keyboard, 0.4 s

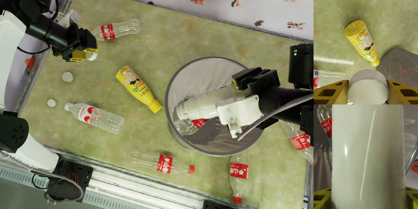R 200 449 139, -22 88 42, -40 -47 79, 57. L -197 544 297, 52 86 2, 83 -51 21, 38. Camera 773, 1 97 25, 100 -1 0

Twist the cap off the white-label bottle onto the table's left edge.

R> a2 f8 s4 q4 l10 x18 L> a39 f37 w24 i4 e5 j8 x18
